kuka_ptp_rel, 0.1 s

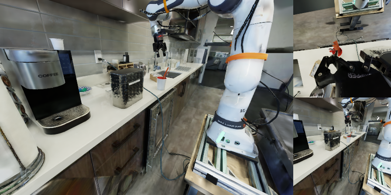R joints -12 9 -8 -87 -7 83 -14, 506 -210 300, -30 -5 -95, 10 99 -8, 88. Camera 90 635 354, 49 -77 -40, -83 -55 5

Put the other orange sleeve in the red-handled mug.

PTP_REL {A1 0.03, A2 -0.02, A3 -0.01, A4 -0.05, A5 0.06, A6 0.02, A7 0.06}
GRIP(87.9)
